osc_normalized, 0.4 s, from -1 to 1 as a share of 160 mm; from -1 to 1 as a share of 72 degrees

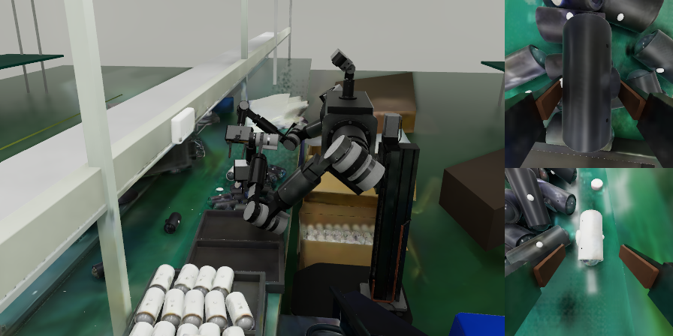R 529 -439 103, 5 59 -81, 100 -9 0, 65. L 395 -33 84, 9 -37 -93, -98 -22 0, 54. Camera 125 1768 854, 13 -93 -34, -99 -14 0

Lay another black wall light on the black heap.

[-0.001, -0.001, 0.002, 0.000, 0.000, 0.000, -0.74, 0.000, -0.001, 0.004, -0.001, 0.000, 0.000, -0.77]
